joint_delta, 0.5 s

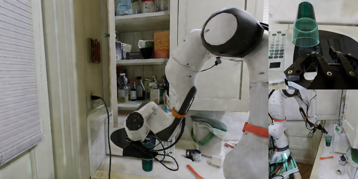R joints -25 6 33 -138 -102 144 134, 584 5 176, 64 -46 -62, 61 79 4, 32. Camera -83 429 562, 85 -51 -10, -51 -86 -1

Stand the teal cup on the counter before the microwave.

R520390513435592511452501
